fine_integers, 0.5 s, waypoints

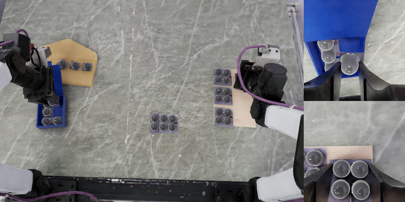R 395 -328 40, 84 -5 -54, -6 -100 0, 50. L 274 306 66, 14 -12 -98, 12 -98 14, 23. Camera 15 -10 833, 33 0 -94, 3 -100 1
39495,-32780,3990,27304,-835,14912,4995,27372,30572,6566,29945,2005,1937,2314

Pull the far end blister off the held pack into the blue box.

39911,-32689,2516,27089,-847,15265,4455,27655,30567,3557,29966,2018,1911,1639
